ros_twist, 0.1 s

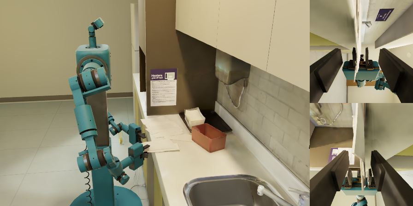R 301 -209 5, 70 71 -1, 1 -1 -100, 32. L 288 -106 7, 45 -89 0, 0 0 100, 51. Camera 125 -1769 884, 13 93 -34, 99 -14 0

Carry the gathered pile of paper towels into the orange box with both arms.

right_twist: {linear: {x: 0.047, y: -0.013, z: 0.031}, angular: {x: 0.06, y: -0.08, z: -0.43}}
right_gripper: {position: 0.033}
left_twist: {linear: {x: 0.012, y: -0.020, z: 0.004}, angular: {x: -0.03, y: 0.00, z: 0.02}}
left_gripper: {position: 0.040}
